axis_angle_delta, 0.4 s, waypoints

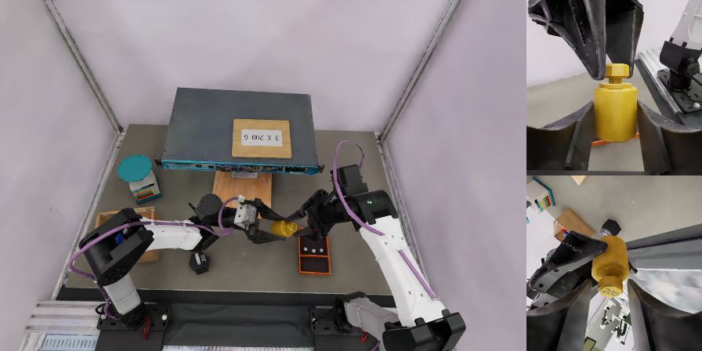R 194 -143 256, 25 53 -81, -62 -55 -56, 42. L 198 -111 223, -18 -98 13, -97 16 -17, 46. Camera -140 -46 964, 57 -1 -82, 2 -100 3

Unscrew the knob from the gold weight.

right position: 0.0 0.0 -0.2; rotation: 0.73 0.20 -0.66 0.7; gripper: 3.7
left position: 0.0 0.0 0.0; rotation: 0.79 0.44 0.43 0.5; gripper: 0.0
